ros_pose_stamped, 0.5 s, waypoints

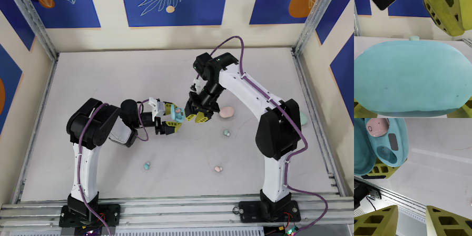R 285 -54 157, -25 43 -87, -2 -90 -44, 27. L 330 -2 97, 8 -100 -2, -100 -8 4, 58. Camera -179 -1 959, 51 0 -86, -2 -100 -2
right_pose: {position: {x: 0.2849, y: -0.0537, z: 0.1569}, orientation: {x: -0.967, y: -0.018, z: 0.124, w: 0.224}}
right_gripper: {position: 0.0265}
left_pose: {position: {x: 0.3299, y: -0.0023, z: 0.0966}, orientation: {x: 0.534, y: -0.477, z: 0.504, w: 0.484}}
left_gripper: {position: 0.0576}

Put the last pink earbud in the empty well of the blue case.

right_pose: {position: {x: 0.1898, y: -0.1111, z: 0.1048}, orientation: {x: -0.954, y: 0.284, z: 0.083, w: 0.056}}
right_gripper: {position: 0.0255}
left_pose: {position: {x: 0.3299, y: -0.0023, z: 0.0958}, orientation: {x: 0.535, y: -0.476, z: 0.502, w: 0.484}}
left_gripper: {position: 0.0491}
